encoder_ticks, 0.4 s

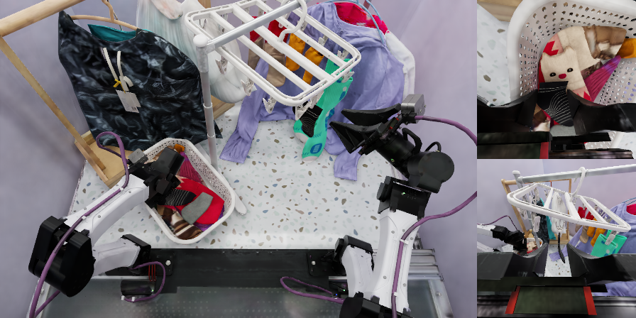R joints -22 43 49 25 -65 32, 238 -221 423, 67 71 22, 73 -68 -5, 41. L joints -27 67 40 -49 -30 -71, 212 256 65, 41 34 -85, 72 -69 7, 65. Camera -165 16 957, 49 -1 -87, 0 -100 1
1799,2539,2605,2337,1309,2412,41,1740,2815,2504,1490,1711,1237,65

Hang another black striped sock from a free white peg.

1848,2506,2626,2212,1385,2326,42,1732,2733,2600,1417,1706,1305,54
